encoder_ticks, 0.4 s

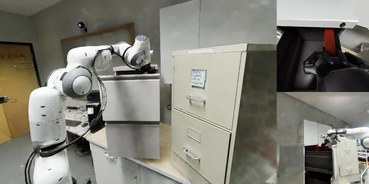R joints -24 6 17 -82 25 124 139, 727 -29 608, 62 30 -72, 43 -90 -1, 41. Camera -185 -549 738, 81 53 -24, 54 -84 -5
1771,2116,2244,1110,2334,3456,3632,41

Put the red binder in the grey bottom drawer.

1745,1907,2190,897,2435,3426,3536,1
